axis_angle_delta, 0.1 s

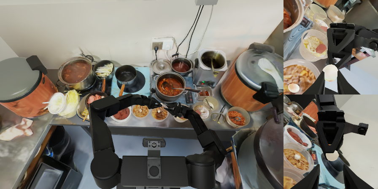R 466 -116 205, 24 96 17, 63 -29 72, 35. L 472 -69 214, -6 -93 -35, -78 -18 60, 17. Camera -86 38 1331, 50 2 -87, 2 -100 -1

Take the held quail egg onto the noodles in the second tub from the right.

right position: 0.1 0.1 0.1; rotation: 0.89 -0.29 -0.35 0.3; gripper: 3.6
left position: 0.3 -0.1 0.0; rotation: 0.52 -0.36 0.78 0.4; gripper: 1.5
